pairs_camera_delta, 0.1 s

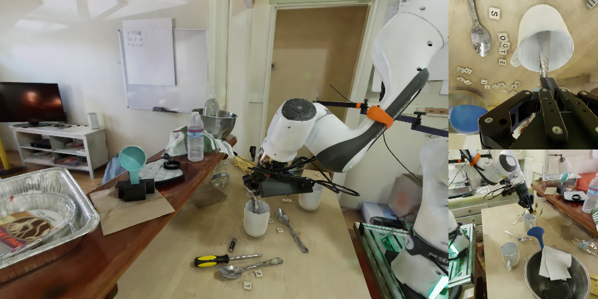R 107 137 707, -15 64 75, -97 5 -23, 7. Camera 516, 3 -94 -34

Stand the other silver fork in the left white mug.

position x=+0 y=+0 z=+0 grip=-3
